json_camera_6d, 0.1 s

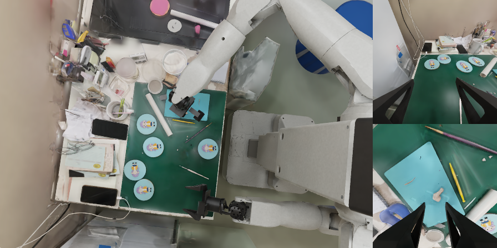R -10 -79 1169, 9 8 99, -59 81 -1, 43. L 1 309 1046, -94 -11 33, 13 -99 4, 89. Camera 1214, 0 -6 -100
{"right": {"position": [-0.010, -0.079, 1.169], "rotation": [0.800, 0.587, -0.124, -0.592, 0.806, -0.012], "gripper": 0.043}, "left": {"position": [0.001, 0.309, 1.046], "rotation": [-0.318, -0.083, -0.944, 0.126, -0.991, 0.045], "gripper": 0.089}}

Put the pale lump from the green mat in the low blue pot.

{"right": {"position": [-0.009, -0.076, 1.175], "rotation": [0.800, 0.587, -0.124, -0.592, 0.806, -0.011], "gripper": 0.035}, "left": {"position": [0.001, 0.309, 1.046], "rotation": [-0.318, -0.083, -0.944, 0.126, -0.991, 0.045], "gripper": 0.089}}
